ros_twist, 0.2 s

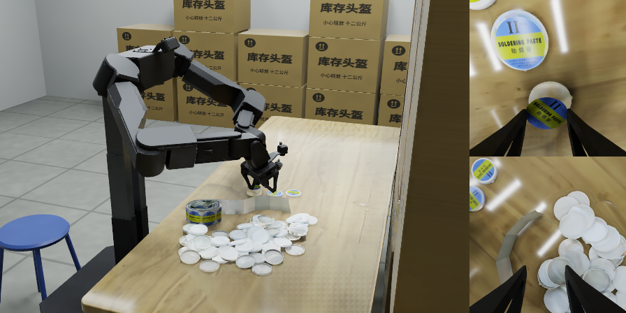R 516 -163 120, 28 31 -91, 73 -68 0, 43. L 405 28 35, 0 0 -100, -17 -98 -1, 45. Camera 941 -1668 792, -32 88 -34, 94 34 0

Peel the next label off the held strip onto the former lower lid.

right_twist: {linear: {x: 0.002, y: -0.001, z: 0.001}, angular: {x: 0.00, y: 0.00, z: 0.00}}
right_gripper: {position: 0.044}
left_twist: {linear: {x: 0.006, y: -0.006, z: -0.016}, angular: {x: 0.00, y: 0.00, z: 0.00}}
left_gripper: {position: 0.035}
